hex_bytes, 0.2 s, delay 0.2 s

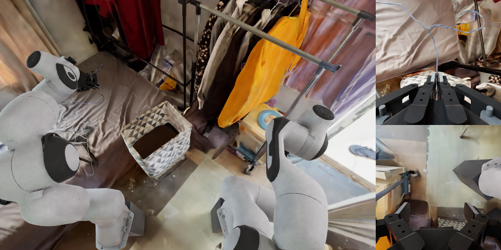R 423 872 365, -4 100 -1, -59 -4 -81, 85. L -454 810 699, 24 88 40, 74 -44 51, 4. Camera 1296, 1 86 51, 100 -1 0

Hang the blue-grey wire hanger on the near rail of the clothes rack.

8857F68087FB80E86F00373A90277B7717B382DFFE
